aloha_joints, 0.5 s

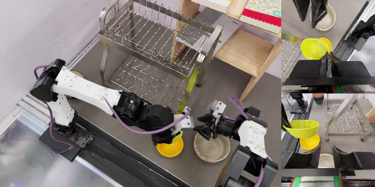R joints 1 91 56 -55 -71 -90, 261 -151 138, -1 95 -31, 100 1 0, 42. L joints -74 92 73 -27 -9 -16, 134 -98 171, 33 -62 -71, -83 -55 10, 5. Camera -165 -161 984, 43 27 -86, 53 -85 0
[-1.297, 1.600, 1.271, -0.474, -0.157, -0.282, 0.06, 0.013, 1.591, 0.983, -0.958, -1.247, -1.577, 0.49]

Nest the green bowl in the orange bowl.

[-1.412, 1.984, 1.711, -0.924, -0.359, -0.191, 0.00, 0.013, 1.591, 0.983, -0.958, -1.247, -1.577, 0.49]
